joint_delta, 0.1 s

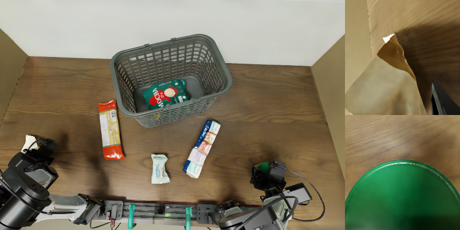R joints -68 74 21 -11 -33 -45, 171 -432 43, 64 -15 -76, -25 -97 -2, 68. L joints 57 98 23 41 4 79, 215 563 43, 50 66 -55, -15 -57 -81, 36. Camera 70 -45 893, 38 1 -93, 4 -100 0

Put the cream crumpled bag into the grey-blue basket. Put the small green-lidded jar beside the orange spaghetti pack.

R502496505494501502495 L500492501492500500495
